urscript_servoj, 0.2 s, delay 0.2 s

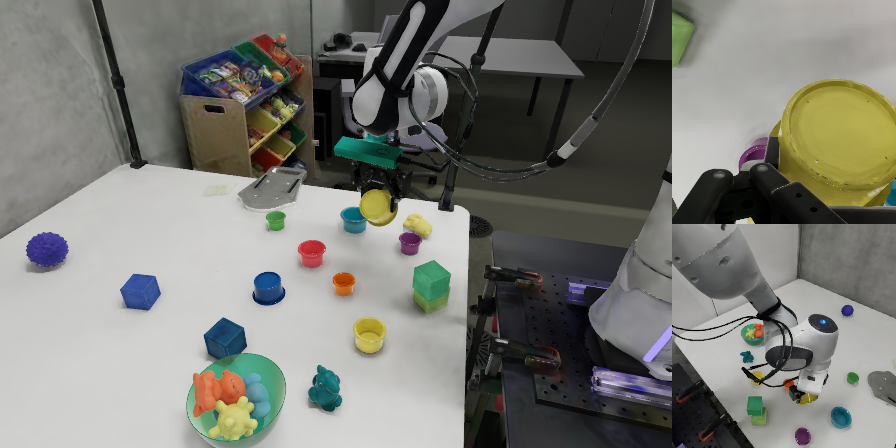R joints -12 26 -17 -130 15 152 68, 461 -264 163, -1 1 -100, 95 -31 -1, 72. Camera 349 561 659, 21 -81 -55, -97 -25 0
servoj([-0.2049, 0.4534, -0.2919, -2.2604, 0.2634, 2.6615, 1.1844])
rq_move(47)

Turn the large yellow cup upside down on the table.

servoj([-0.7516, 0.7366, 0.0292, -1.9274, 0.7194, 2.1693, 0.5495])
rq_move(164)
